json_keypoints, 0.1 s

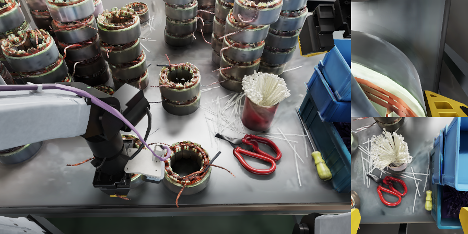R 266 -277 306, 46 0 -89, -1 -100 0, 93. L 167 124 45, 2 -2 -100, -100 2 -2, 29. Camera -93 -2 539, 67 1 -74, -1 -100 -2
{"right": {"points": [210.6, -276.1, 412.6, 266.8, -220.0, 306.3, 265.7, -333.0, 306.2]}, "left": {"points": [164.6, 126.9, 165.3, 142.7, 124.4, 44.8, 191.5, 123.7, 45.8]}}

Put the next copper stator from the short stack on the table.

{"right": {"points": [210.5, -276.1, 412.6, 266.7, -220.0, 306.4, 265.6, -333.0, 306.2]}, "left": {"points": [166.2, 126.6, 143.6, 153.4, 128.1, 23.9, 173.4, 127.8, 23.4]}}
